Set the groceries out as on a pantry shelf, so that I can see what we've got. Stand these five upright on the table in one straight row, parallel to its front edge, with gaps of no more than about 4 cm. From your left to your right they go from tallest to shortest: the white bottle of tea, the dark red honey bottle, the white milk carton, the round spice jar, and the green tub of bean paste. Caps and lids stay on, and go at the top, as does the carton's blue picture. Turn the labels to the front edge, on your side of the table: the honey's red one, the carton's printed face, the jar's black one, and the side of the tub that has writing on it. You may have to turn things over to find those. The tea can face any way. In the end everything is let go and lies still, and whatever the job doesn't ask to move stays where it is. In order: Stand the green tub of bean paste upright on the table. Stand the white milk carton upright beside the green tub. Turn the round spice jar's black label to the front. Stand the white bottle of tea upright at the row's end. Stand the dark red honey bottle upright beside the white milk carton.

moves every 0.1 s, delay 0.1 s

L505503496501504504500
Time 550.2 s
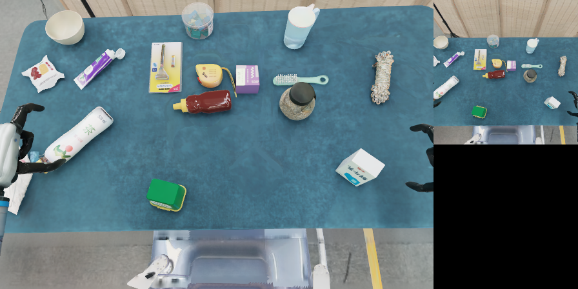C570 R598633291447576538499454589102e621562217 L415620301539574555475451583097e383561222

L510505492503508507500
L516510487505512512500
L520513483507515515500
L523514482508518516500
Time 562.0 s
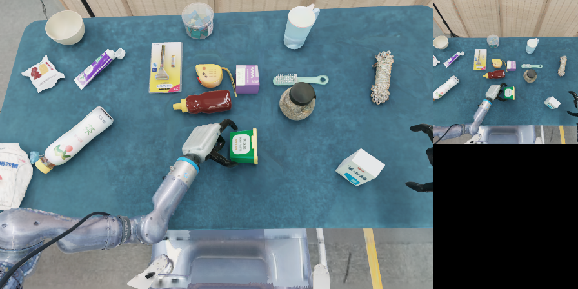C570 R598633291447576538499454589102e621562217 L508669311580560498502501600090e425601253

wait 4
R490503503498499504500 L490494500501500501500
R480507507496498508500 L481488500502499502500
R466511512493496513500 L466480499505496504500
R458513515491495516500 L458475496506494505500
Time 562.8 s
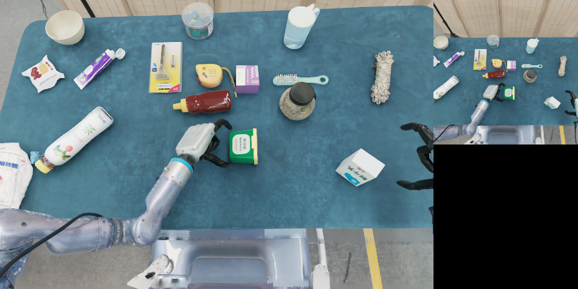C570 R593634293441573534501458591102e620562219 L503667311579562500501499600090e420599252

R449515517489495518500 L449472495508492506500
R446516518486494519500 L446470495510492507500
R443516518484494518500 L444471494509492508500
R444516518484494516500 L445470493509492508500
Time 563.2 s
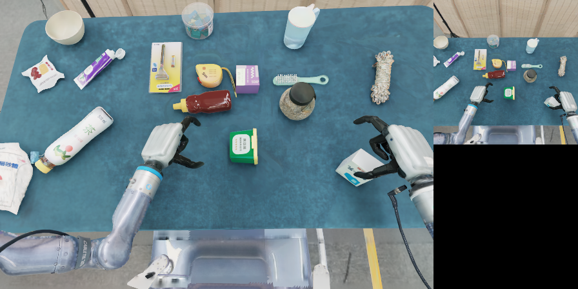C570 R573641300422560518503475597102e618564230 L483656309571569515492487599090e407594246

R443519518486496515500 L444470493508492507500
R445522518488497512500 L444470494507493507500
R446525515491498510500 L444470495507494507500
R447527514493499508500 L445469494507495506500
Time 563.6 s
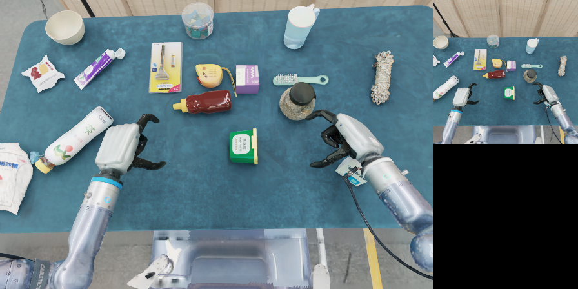C570 R551649307411545504501494600102e612569243 L460644306561573530484475595090e396585238

R453526510495500506500 L444470494507495506500
R458523507497501504500 L444470494507494507500
R470518503 L444470494508494507500
R478512502 L445469494508494507500
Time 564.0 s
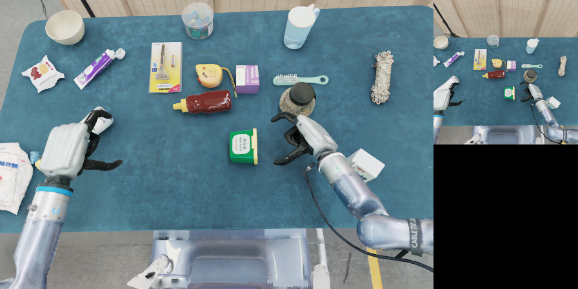C570 R533659310408539501501500600102e602580250 L438632304553574542479464591090e387572230

R491506502 L450473495507494508500
R496501501 L456477496506494507500
L468483497505496505500
L476487498504497504500
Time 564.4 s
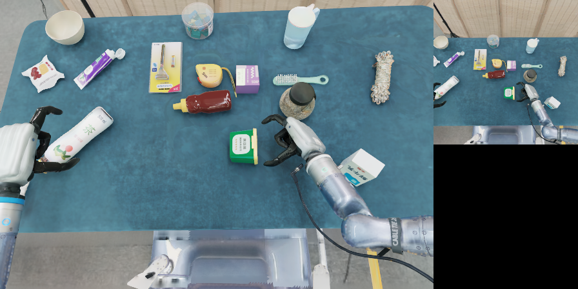C570 R529661311408539501501500600102e599584251 L420623302542574552475454585090e384563224

L489493499502499502500
L496497500
hold
hold
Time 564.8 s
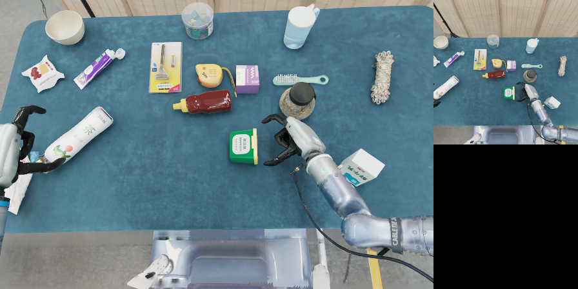C570 R529661311408539501501500600102e599584251 L415620301539574555475451584090e383561222

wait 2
R498502500
R496504499
R494505498
R494505499500500501500
R494505499
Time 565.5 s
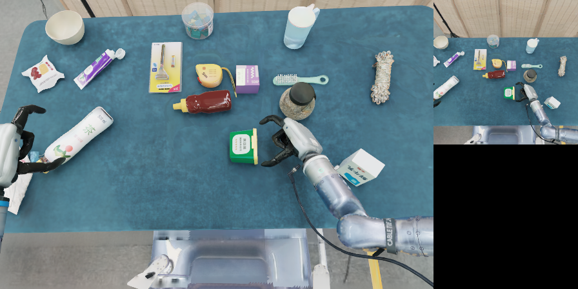C570 R527662311408539501502500600102e598586251 L415620301539574555475451584090e383560222

R495505498
R494504498
R494504499
R496503499
